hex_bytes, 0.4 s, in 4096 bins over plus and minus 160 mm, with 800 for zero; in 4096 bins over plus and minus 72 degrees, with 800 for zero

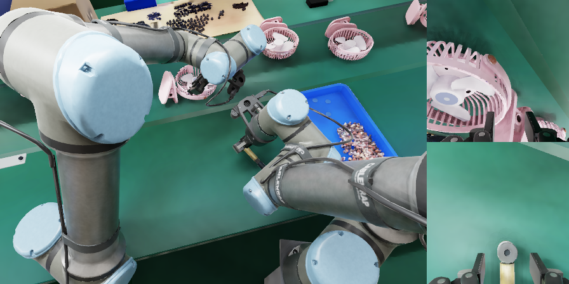R 56 713 440, -25 92 31, 79 0 61, 50. L -113 672 648, -61 77 19, -34 -4 -94, 34. Camera 776, -5 85 53, 100 6 0

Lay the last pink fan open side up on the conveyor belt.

8087FB5EE8008008006D780381B7318008008009C1
